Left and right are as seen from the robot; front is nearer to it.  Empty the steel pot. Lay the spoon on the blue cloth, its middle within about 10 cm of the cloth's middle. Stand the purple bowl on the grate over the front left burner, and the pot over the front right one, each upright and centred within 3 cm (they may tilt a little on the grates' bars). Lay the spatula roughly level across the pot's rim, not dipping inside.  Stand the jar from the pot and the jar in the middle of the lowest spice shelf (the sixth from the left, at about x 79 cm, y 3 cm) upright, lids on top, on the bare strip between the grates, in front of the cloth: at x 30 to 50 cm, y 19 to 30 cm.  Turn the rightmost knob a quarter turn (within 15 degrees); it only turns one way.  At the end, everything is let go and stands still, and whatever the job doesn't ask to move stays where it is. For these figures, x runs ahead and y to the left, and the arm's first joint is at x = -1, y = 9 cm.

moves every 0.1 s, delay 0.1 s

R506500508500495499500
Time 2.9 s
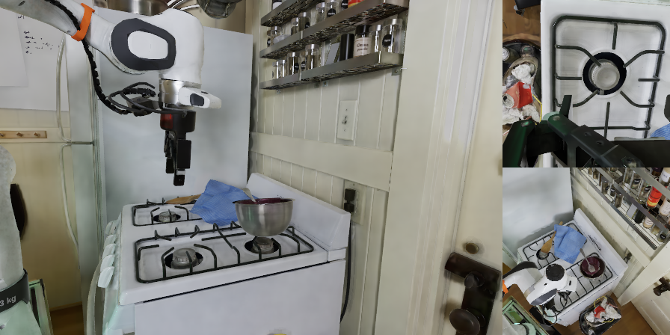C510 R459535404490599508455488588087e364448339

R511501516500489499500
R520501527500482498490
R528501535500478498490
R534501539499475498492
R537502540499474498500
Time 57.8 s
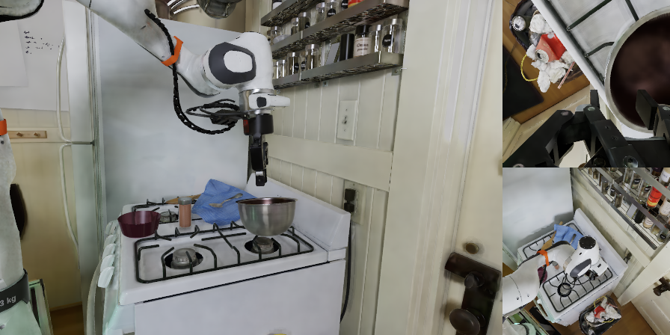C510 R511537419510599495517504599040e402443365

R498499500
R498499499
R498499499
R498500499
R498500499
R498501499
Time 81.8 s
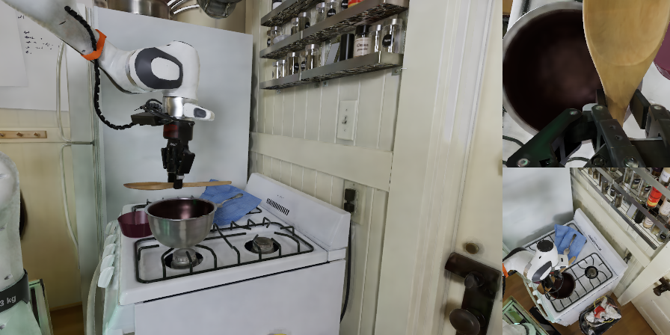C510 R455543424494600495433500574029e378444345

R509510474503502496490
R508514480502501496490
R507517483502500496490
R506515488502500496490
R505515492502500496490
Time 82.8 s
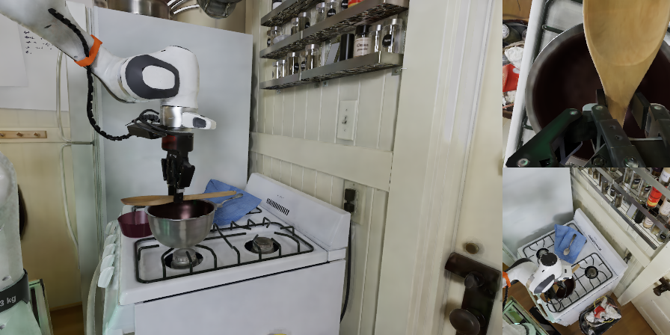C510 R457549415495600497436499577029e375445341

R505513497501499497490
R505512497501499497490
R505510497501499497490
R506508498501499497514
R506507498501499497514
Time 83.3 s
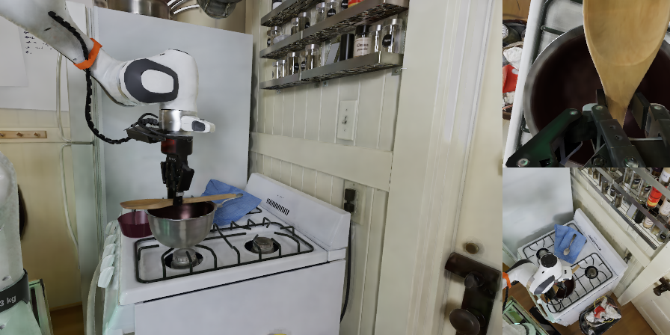C510 R457551415495600498436499577029e375445341

R506507498501499497514
R506507497501499497507
R504506498
R501504499
hold
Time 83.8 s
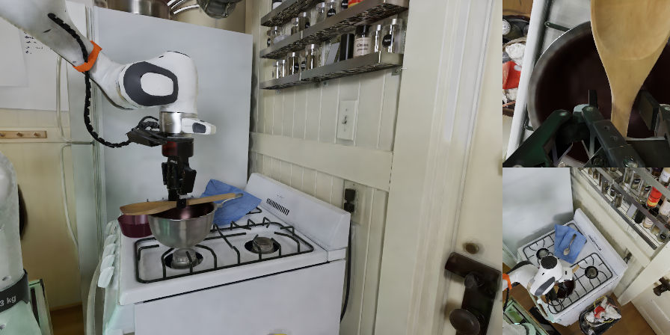C510 R458552414497600498436500576043e375445341

hold
R499499501
R499499501
R498499501
R499499501
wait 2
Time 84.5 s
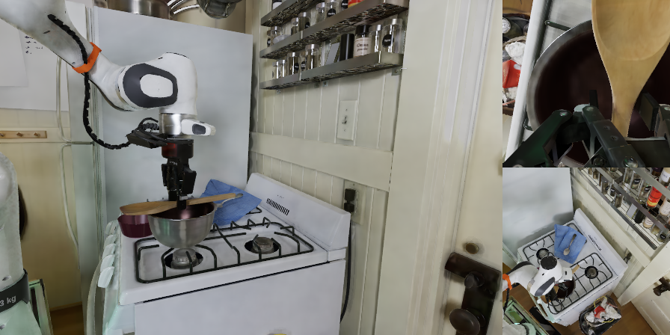C510 R459553414498600498435500576042e375445340

hold
R499490500
R499481500
R496465503
R492452505
R483455514
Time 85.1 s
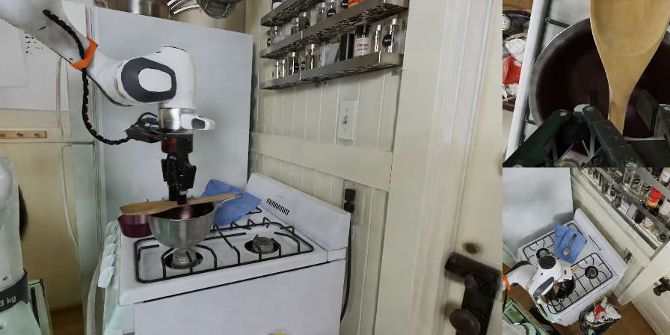C510 R459550415499600500435500576042e374446339

R474464522
R466480530498502502500
R462490533498502503500
R461496534498503503500
R462497533498503503500
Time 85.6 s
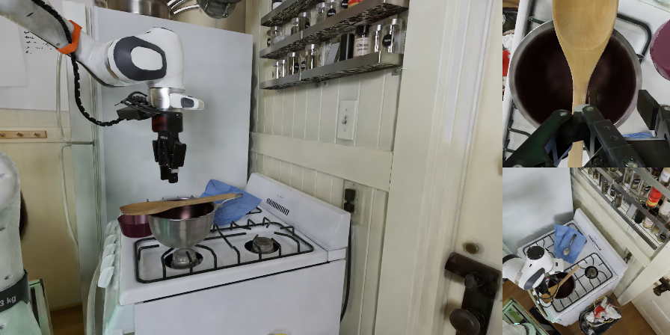C510 R452538422501600500433500574042e371447335

R462498533498503503500
R463500533498503503500
R463503534497504502500
R464506535496504501500
R466511536495505500500
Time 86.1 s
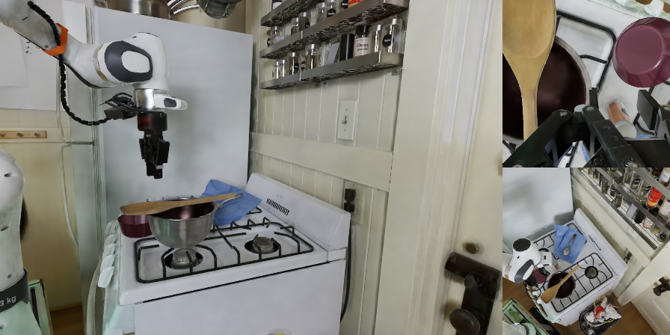C510 R437538433501600499433501574042e371447336

R467515537495505499500
R469520537495506498492
R470524537494506497492
R472528535494507496495
R473530534493507495500
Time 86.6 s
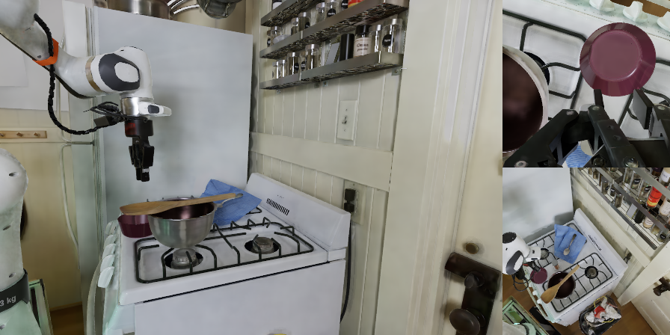C510 R425544444507600494436509576034e372445342

R482523525494506497500
R484522524494505497500
R487519522495505496500
R487519522495505496500
R489515518496504497500
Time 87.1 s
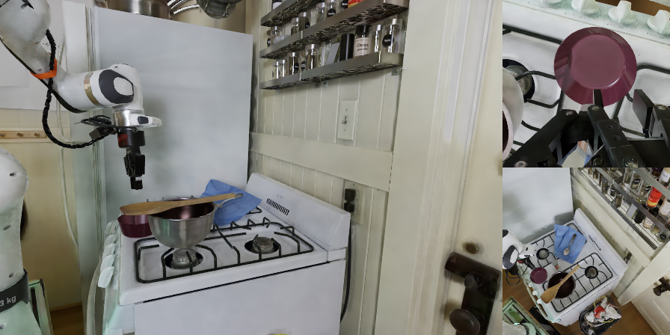C510 R419551450512599489440516578034e375443351

R490514517496504498500
R491512515497504498500
R491511515497504498500
R491511514497504499500
R492510513497504499500
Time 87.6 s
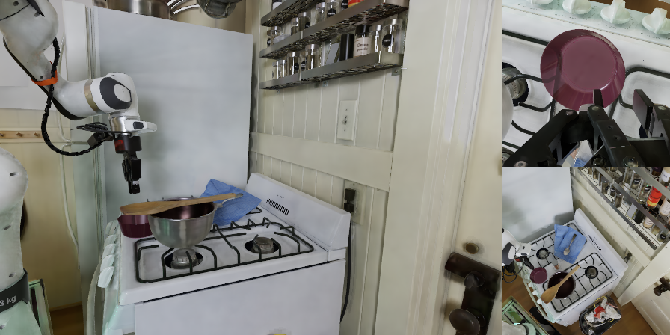C510 R416556454516598485442521579034e377443357

R492510513497503499500
R492510512497503499500
R492509512498503499500
R494507510498503500500
R495505509498503500500
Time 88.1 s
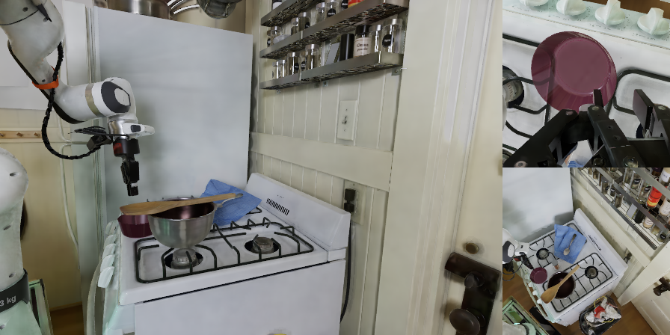C510 R413559456518597483444524579034e379442361

R497504507
R497503506
R497503505
R496503505
R497503504
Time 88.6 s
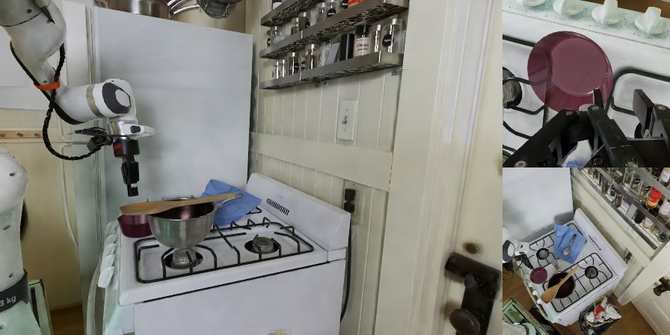C510 R413559457518597482445525580034e380442362

R499502502
hold
R502499498
R502498498
R500498498
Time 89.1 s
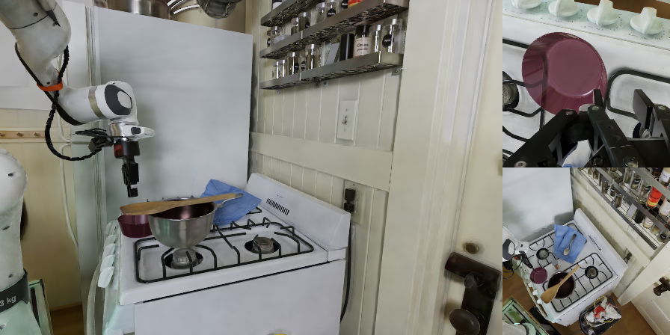C510 R412560458517597481446525580034e381442365

R500499498
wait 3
R502508497
R504517495500500501500
R505528493
R506536494501499502500
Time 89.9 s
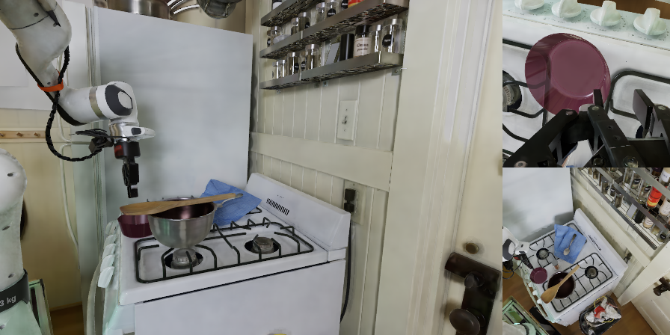C510 R413561457517596479446527580034e382442366

R507539495502499502500
R506538496502500503500
R505532497502500502500
R505527499
R504521500
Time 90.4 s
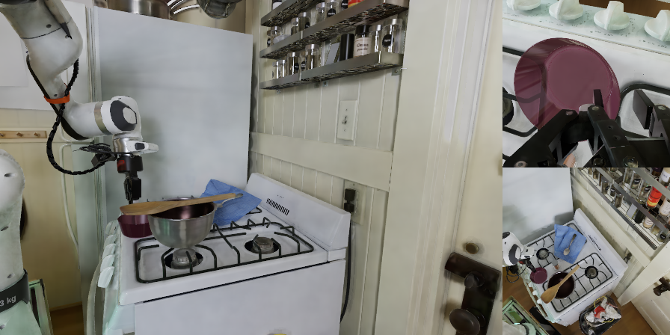C510 R415571454515596478445526579034e385443370

R503517500
R502513501
R502509501
R502507502503500501500
R502506502503500501500
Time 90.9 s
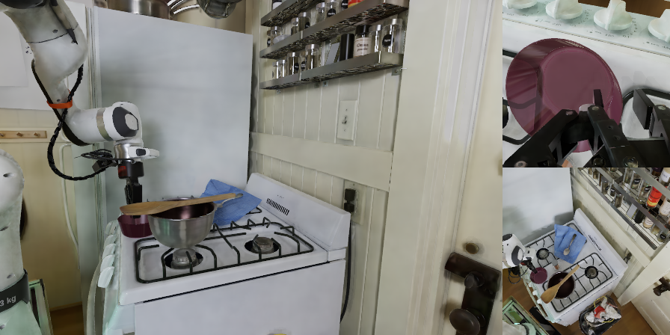C510 R415576454515596478445526579034e387443372

R502506501503500501466
R501506501503500501466
R501505500502500501469
R499503500501500501478
R499502501500500501487
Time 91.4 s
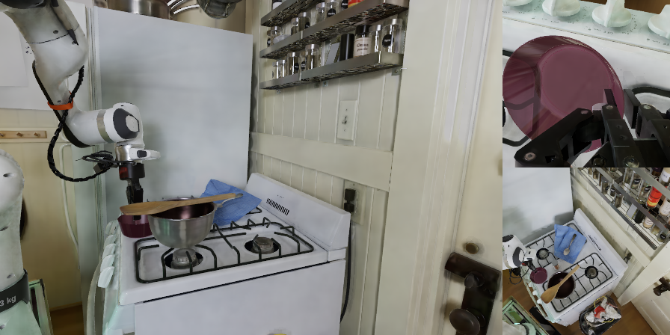C510 R416577454514597480445525580014e387443372

R498500501500499501495
R498500501
R498500501
R498500501
R498500501
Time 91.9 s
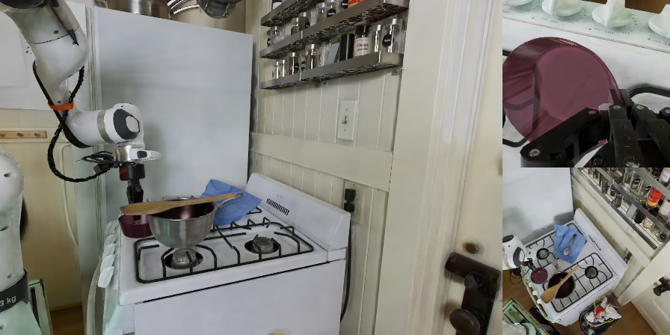C510 R416577454514597480445524580003e387443372

R498500501
R498500501
R498500501
R498495501
R499489501
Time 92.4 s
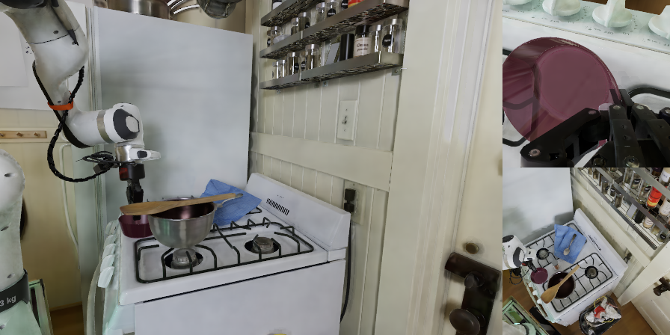C510 R416577454514597480444524580003e387443372

R499479500
R500470499
R502457497
R502448495
R502457494
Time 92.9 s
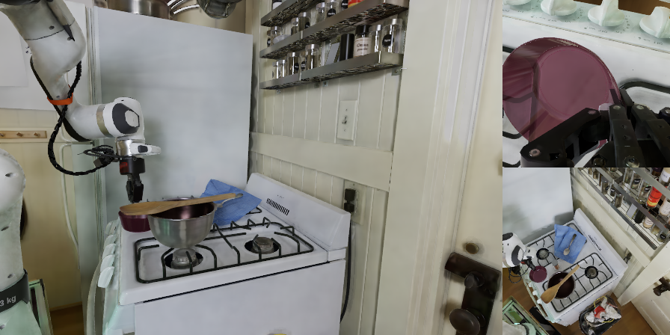C510 R415572456512598482444522580003e385443370

R501469493
R501482492
R501490492498501499497
R501493492497502499497
R501493492497502499497
